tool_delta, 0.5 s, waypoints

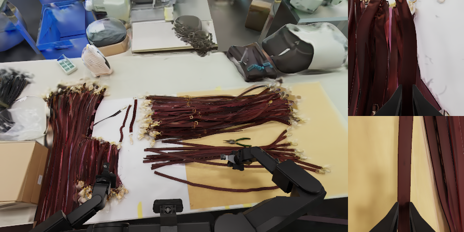R 295 1185 346, -33 94 1, 9 2 100, 13. L -378 1163 290, -7 77 63, 99 13 -4, 12. Camera 1245, -2 87 49, 100 2 0

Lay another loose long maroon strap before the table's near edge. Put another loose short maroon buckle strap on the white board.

R502505494498501500487 L506499497500501500488
